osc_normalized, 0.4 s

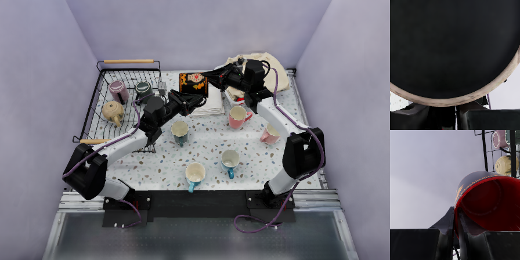R 407 -30 338, 58 81 -10, -17 0 -99, 6. L 335 -7 287, 70 -71 -2, 3 0 100, 14. Camera -183 2 957, 49 1 -87, -1 -100 -1

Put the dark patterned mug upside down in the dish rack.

[0.008, -0.001, 0.001, 0.000, 0.000, 0.000, 1.00, 0.000, 0.000, 0.002, 0.000, 0.000, 0.000, 1.00]
